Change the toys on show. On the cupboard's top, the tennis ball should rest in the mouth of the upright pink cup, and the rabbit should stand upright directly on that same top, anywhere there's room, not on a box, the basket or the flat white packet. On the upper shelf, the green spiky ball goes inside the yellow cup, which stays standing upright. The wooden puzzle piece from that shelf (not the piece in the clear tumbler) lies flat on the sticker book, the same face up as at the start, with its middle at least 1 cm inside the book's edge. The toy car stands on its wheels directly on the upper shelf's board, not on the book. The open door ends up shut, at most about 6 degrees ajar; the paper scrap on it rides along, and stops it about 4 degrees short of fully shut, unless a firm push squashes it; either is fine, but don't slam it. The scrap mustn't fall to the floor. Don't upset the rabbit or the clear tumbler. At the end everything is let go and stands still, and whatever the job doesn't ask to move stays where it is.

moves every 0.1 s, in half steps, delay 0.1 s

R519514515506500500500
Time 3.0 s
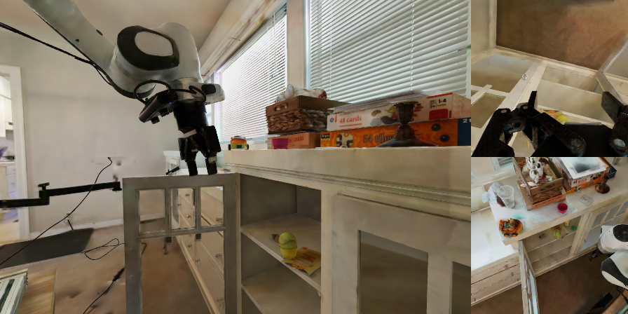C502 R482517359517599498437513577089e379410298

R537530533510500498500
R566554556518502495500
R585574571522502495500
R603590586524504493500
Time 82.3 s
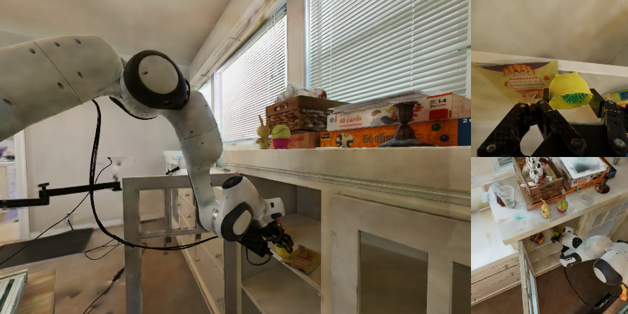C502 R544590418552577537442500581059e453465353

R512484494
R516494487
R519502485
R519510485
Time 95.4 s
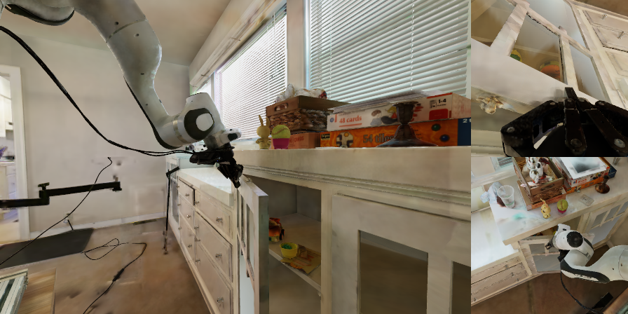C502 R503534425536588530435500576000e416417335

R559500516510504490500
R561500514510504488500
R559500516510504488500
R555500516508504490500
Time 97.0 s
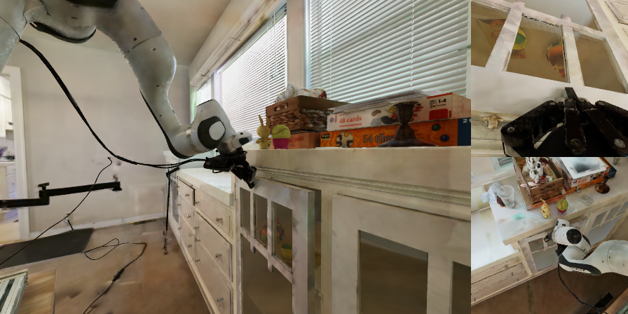C502 R517535429544583535438500578000e422423341

R510498502
R506498500
R504500500
hold
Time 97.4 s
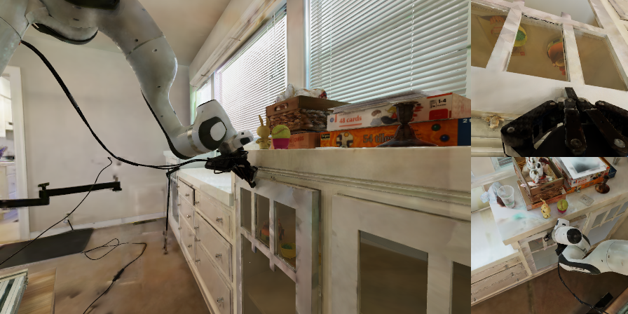C502 R518535430545582536438500578000e422423342

R492492492
R477486485
R459478473
R439468462
R422464455500500502540
R410464449500502504540
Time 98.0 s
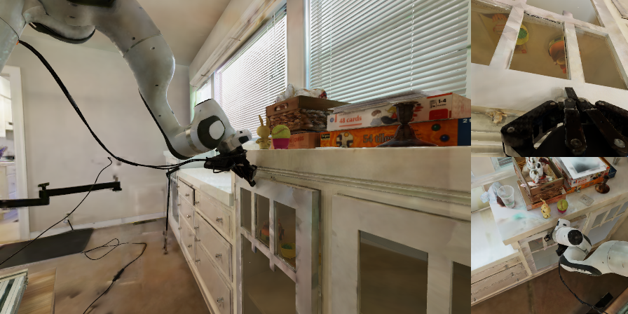C502 R517533429547581536438501578002e420422341

R414472453500502506540
R422478457500500506540
R439490466500500506540
R451496474500500506540
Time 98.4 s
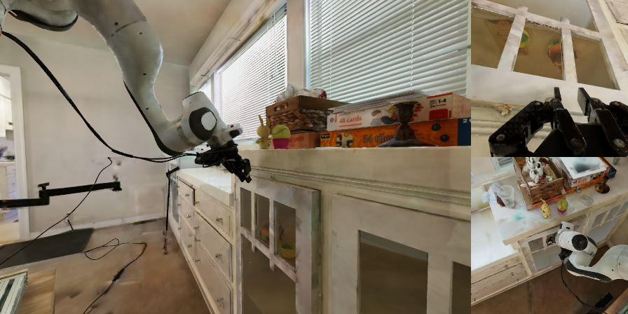C502 R511528425548580536438502578035e414418337

R461500479500500506540
R463502483500500506540
R465500485500500506531
R465500485500500506522
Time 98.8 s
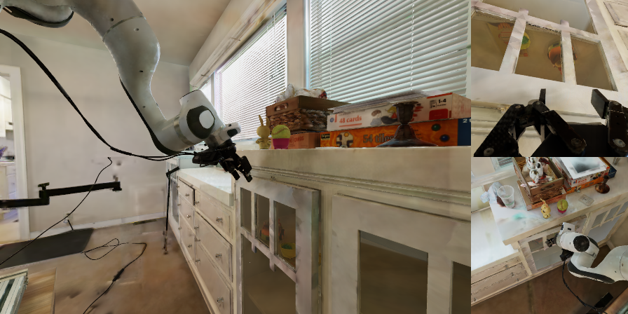C502 R509528423547580536438502578071e413417335

R470498487500500506513
R478498489
R488498492
R494500496
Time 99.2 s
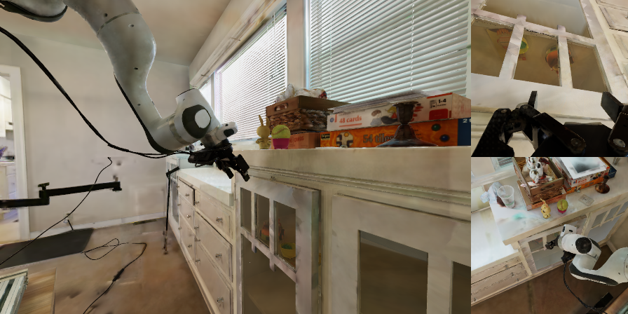C502 R505528422546581537438500578088e412415333

hold
R502504502
R504502502
R506502502
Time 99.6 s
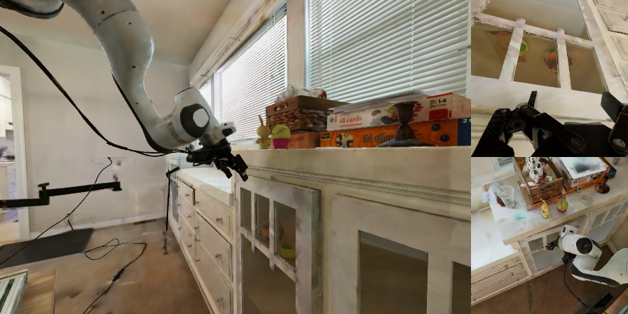C502 R504528421545582536438499578088e412415331

R508500502
R508500502
R508500502
R508500504
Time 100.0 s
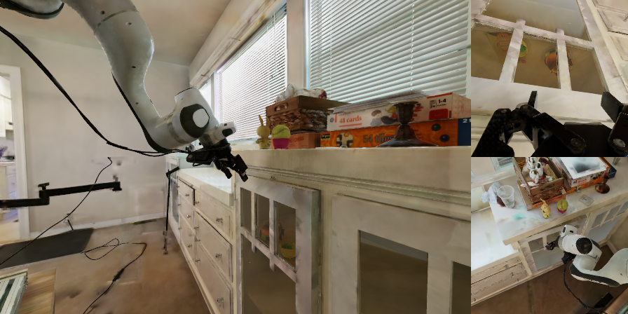C502 R504528421545582536438499579088e412415331

R506500504
R504500504
R504502502
R502504502
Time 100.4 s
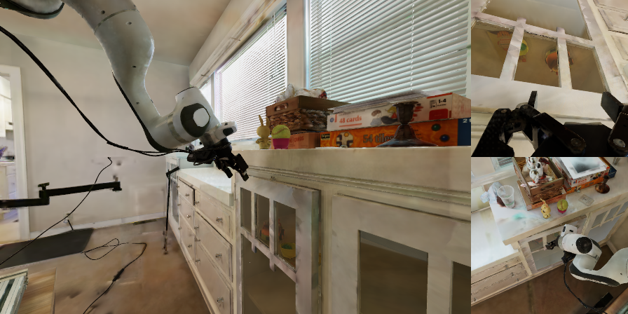C502 R505527421545582536438500578088e412415331

R502504502
R502504502
hold
hold
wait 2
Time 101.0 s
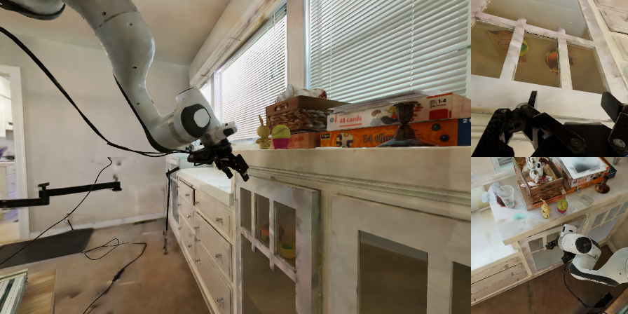C502 R505528422545582536438500578088e412415332

hold
hold
hold
hold
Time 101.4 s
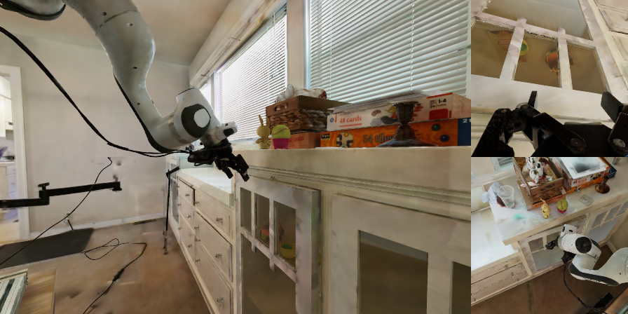C502 R505528422545582536438500578088e412415332

hold
hold
hold
hold
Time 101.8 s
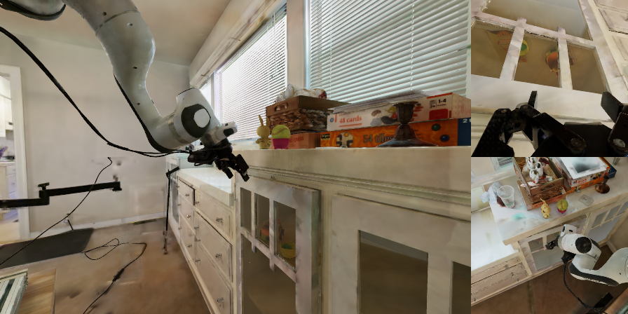C502 R505528422545582536438500578088e412415332

hold
hold
hold
hold
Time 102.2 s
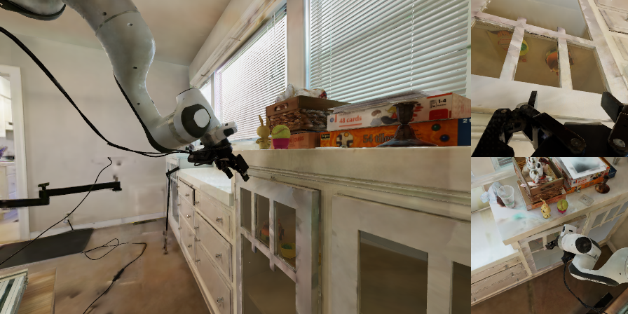C502 R505528422545582536438500578088e412415332

done
